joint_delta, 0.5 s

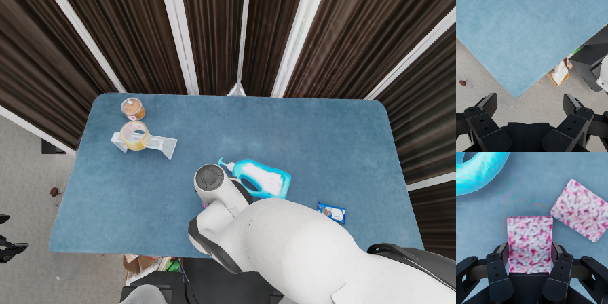R joints 25 16 11 -143 -9 159 85, 368 40 41, 0 0 -100, -100 -8 0, 54. L joints 29 -41 17 -152 12 111 34, 221 501 315, 0 -1 -100, -65 -76 0, 85. Camera 240 -5 870, 36 1 -93, 5 -100 1

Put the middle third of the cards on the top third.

R521530484522487507525481
